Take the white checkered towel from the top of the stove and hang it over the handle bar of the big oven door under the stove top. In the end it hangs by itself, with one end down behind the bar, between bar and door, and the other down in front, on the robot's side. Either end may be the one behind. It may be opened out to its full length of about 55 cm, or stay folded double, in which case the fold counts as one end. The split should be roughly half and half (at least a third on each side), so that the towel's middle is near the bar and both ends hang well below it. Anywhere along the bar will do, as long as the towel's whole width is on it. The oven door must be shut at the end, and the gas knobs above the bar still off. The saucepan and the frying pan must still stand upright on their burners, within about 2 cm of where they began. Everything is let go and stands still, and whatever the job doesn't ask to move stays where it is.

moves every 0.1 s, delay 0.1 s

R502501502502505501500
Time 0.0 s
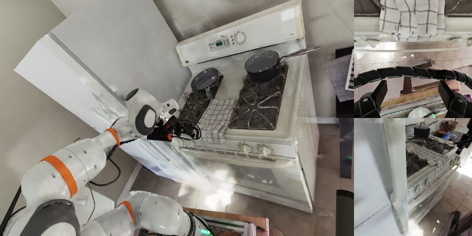C536 R421648394513599508586493450087e375555278

R504501503504511502500
R509503508509523505495
R513505512513533507495
R517508514516541509493
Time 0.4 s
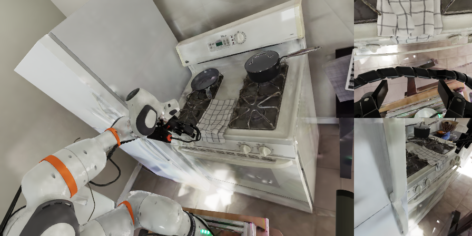C536 R422648395512599510580497439084e374554278

R519510515517545509500
R519512517517547510493
R519514518517548509495
R519517519517548509491
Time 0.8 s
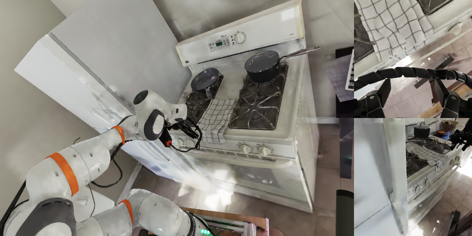C536 R428650399509597522546516413075e372554281

R519520519517548509494
R518527519517548510490
R517533519517549510494
R515543520516546510490
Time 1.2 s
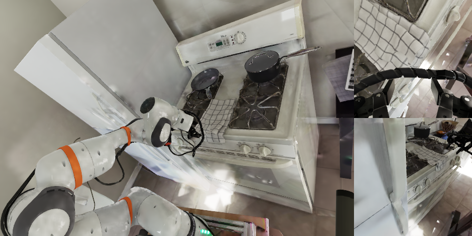C536 R433655405514593534499534406063e372552289

R513550520515543509493
R511549519510529507495
R510545518505517505500
R509535516502509503500
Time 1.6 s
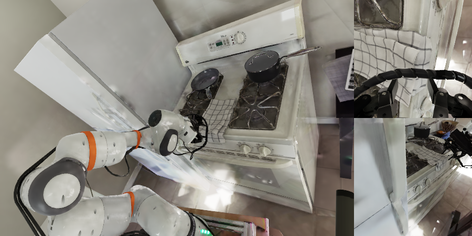C536 R437668410521589540463545419055e376548302

R508527516502505502500
R506515515502503501500
R503507512
R502502509
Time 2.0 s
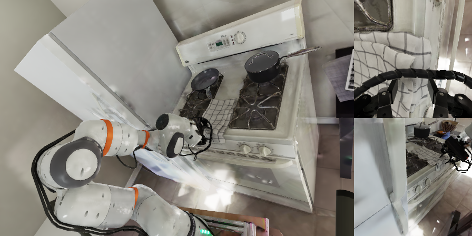C536 R439676412522589539459545421055e384547313

R501498507
R501497506
R501497505
R501498504
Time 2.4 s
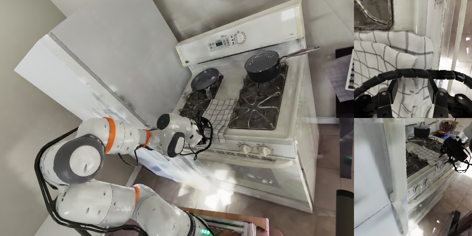C536 R439677413522589540458545421055e385547315

R501499502
hold
hold
hold
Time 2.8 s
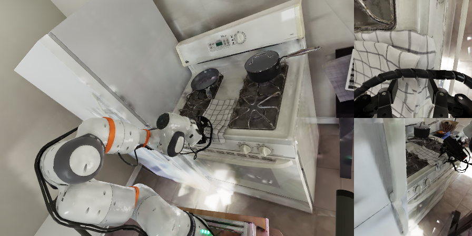C536 R439676414522589540457546422055e385547315

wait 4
R500500500500500500460
R500500500500500500460
R500499500500500500460
R500499500500500500460
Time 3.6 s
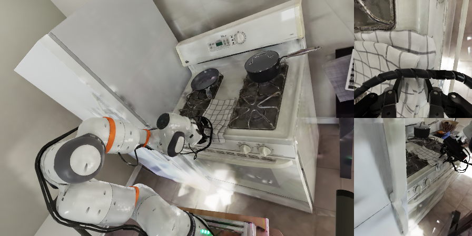C536 R439676414522589540457546422037e385547315

R500500500499500501467
R498502497499500501476
R498504495498500501480
R497504494498500501480
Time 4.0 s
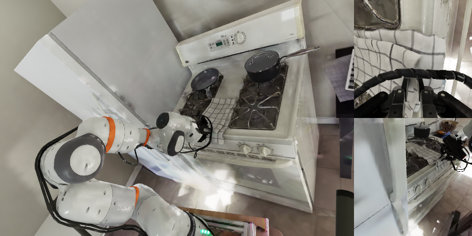C536 R440675415523588542458547423019e385547315

R497493494498500501480
R497483494
R497457493
R497433493
